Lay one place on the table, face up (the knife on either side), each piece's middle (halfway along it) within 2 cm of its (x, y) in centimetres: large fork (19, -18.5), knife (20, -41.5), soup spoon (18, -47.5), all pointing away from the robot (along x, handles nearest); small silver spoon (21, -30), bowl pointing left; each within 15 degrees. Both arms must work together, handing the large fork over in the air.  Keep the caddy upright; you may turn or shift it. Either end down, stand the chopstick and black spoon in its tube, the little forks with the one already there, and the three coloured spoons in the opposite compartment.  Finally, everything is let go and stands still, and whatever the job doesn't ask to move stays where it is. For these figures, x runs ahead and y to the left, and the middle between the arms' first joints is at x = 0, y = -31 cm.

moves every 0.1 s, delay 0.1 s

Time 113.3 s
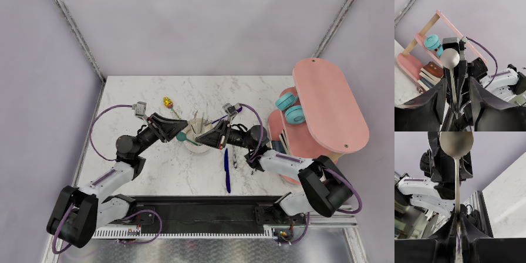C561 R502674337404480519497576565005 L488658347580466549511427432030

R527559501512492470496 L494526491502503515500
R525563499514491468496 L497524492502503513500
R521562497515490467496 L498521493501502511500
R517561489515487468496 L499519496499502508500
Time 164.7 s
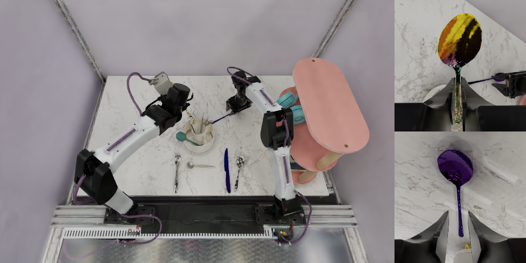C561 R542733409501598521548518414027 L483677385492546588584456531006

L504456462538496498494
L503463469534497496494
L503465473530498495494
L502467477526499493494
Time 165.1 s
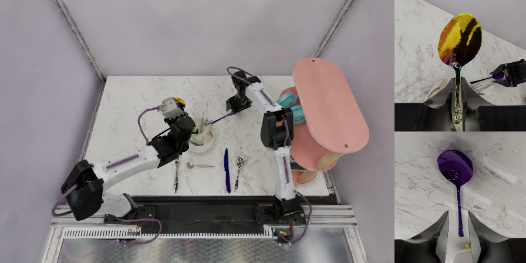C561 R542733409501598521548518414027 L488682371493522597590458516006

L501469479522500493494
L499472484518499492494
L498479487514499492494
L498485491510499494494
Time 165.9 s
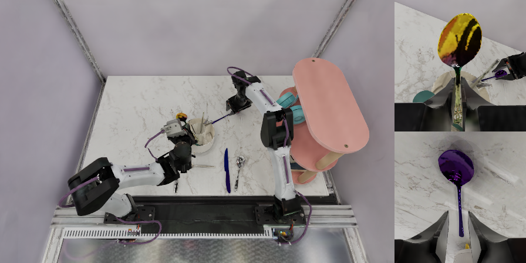C561 R542733409501598522548518414027 L490689363492506600592461509006

L500474497505501494494
L500475497505501494494
L500475497505501494494
L500476498505501494494
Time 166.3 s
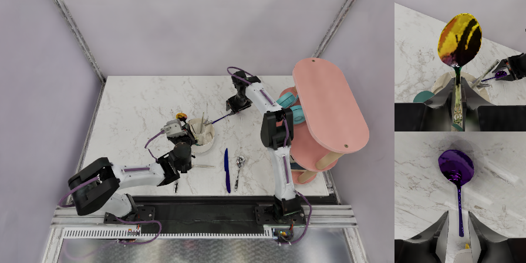C561 R542733409501598522548518414027 L490688363492505600592461509006

L500479499504501495494
L500486500503501497494
L502494500
L502498501
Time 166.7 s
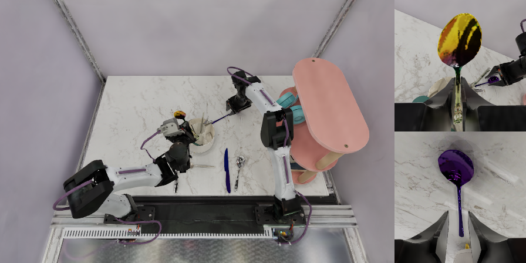C561 R542733409501598521548518414027 L489683362493501600590456507006

L502500501
L502500501
hold
hold
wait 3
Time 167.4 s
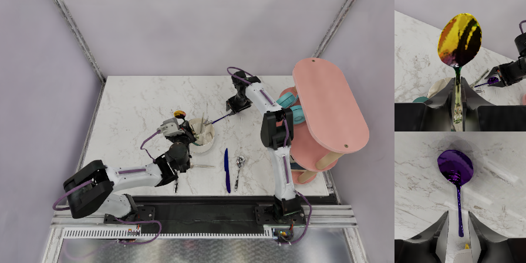C561 R542733409501598521548518414027 L489682362493501600590456507006

L501502500
L501502500
L501502500
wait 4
R500506502500499500500 L500503501500500498494
R501513505501497501500 L499505503501500497494
R501517504 L500514503502500495494
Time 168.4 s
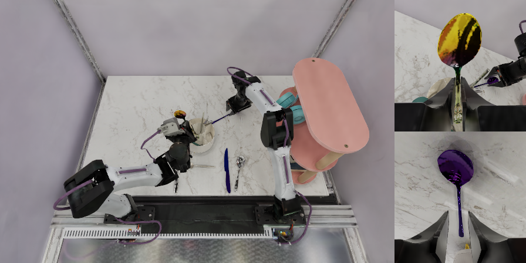C561 R541733409501598522547519414027 L489683362493501600590457507006

R501521503 L501522502503500494494
R502519502 L501532500502501495494
R503516504 L499539498501500497494
R503516503 L497535497500500498494
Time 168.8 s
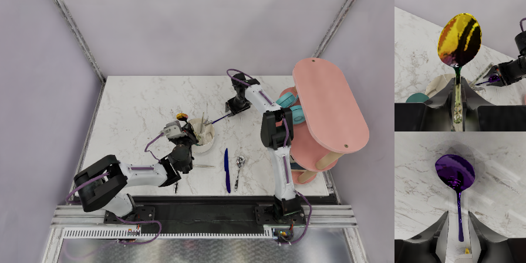C561 R541736410500597522548520414027 L491690363493501600590456507006

R504518502 L497531497499500499494
R504517501 L496524496
R504515500498498499500 L496520496499500499494
R504513500498498498500 L495516495
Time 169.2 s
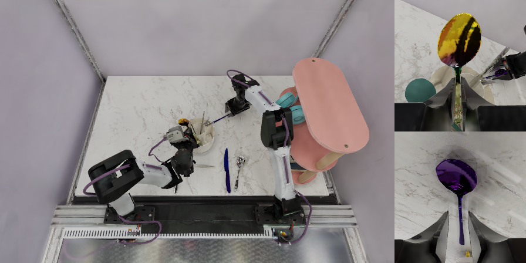C561 R541738410499597524548521415027 L492699364493502600590457507006

R504513500498498498500 L494511496
R504513500498498498500 L494507496500500499522
R504513500498498498500 L494506496500500499522
R504511500 L494507496500500499519
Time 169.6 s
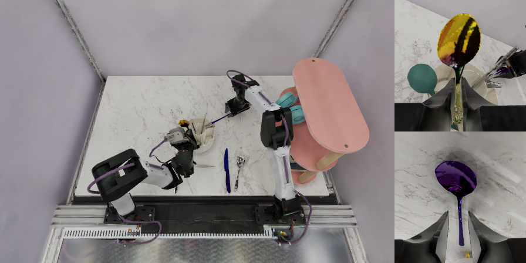C561 R541738410499597523548521415027 L492700364493502600590457507017

R504509501 L494508496
R504508500 L495508496
R504508500 L498504498
R503508499 L499502499
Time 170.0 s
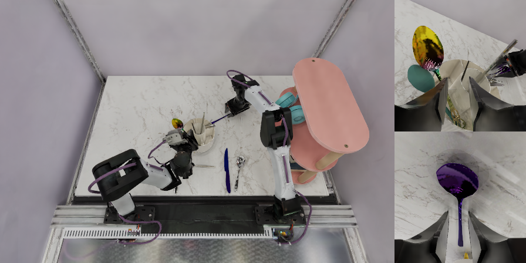C561 R541739410499597523550521416027 L490702363493502600590457507027

R504508499499501499490
R504508499499501499490
R503508499499501499492
R501507499
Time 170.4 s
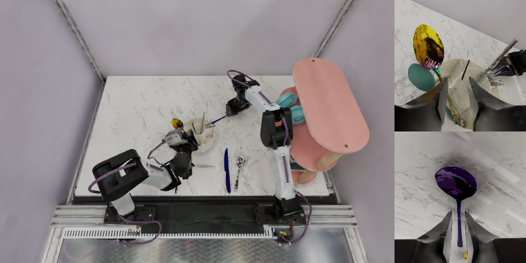C561 R541739410499597523549520415017 L490702362493502600590457507027

R501507499
R501507499
R501507499
R501507500499501499493 L497499492499497501500
R501507499499500499493 L495497483499495501500
R501506499499500499485 L496498469497497506500
R500506500500500499489 L497499460495500511500
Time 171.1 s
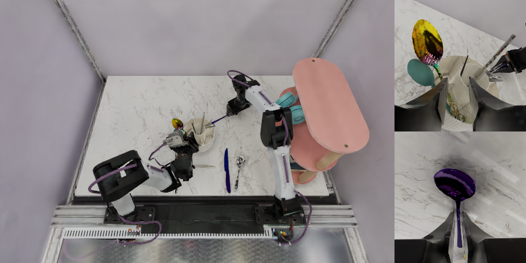C561 R542739410499598522549520415008 L491702359494503600590457507027

R499505500500500499495 L476500466492501516500
R499505499499500499495 L456504476489501521500
R500505497 L439506487487501523500
R500505497 L436508492485502522500
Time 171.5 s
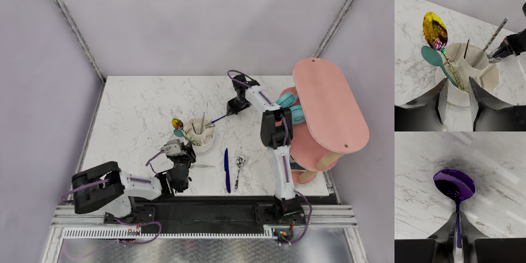C561 R542739411499597523549521415005 L487699348498507600594466504027

R500505496 L437511493484503523500
R500505496 L437516491482505524500
R501498491496500498496 L438517488482505524500
R503491486494500498496 L439516487483505523500
